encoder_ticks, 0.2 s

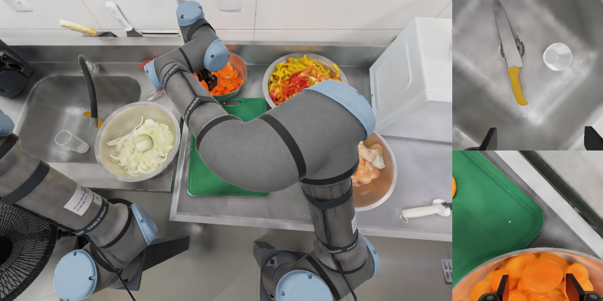R joints -54 -131 -71 -68 90 -100, 682 44 290, 0 0 -100, 70 71 0, 60. L joints -42 -121 -69 -80 90 -175, 573 712 408, 0 0 -100, -67 74 0, 88. Camera 152 -118 1020, 32 7 -94, 8 -100 -5
1428,555,1246,1269,3072,908,60,1566,670,1259,1143,3070,62,88

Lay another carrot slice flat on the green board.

1430,543,1254,1272,3072,913,61,1566,670,1259,1143,3070,62,88
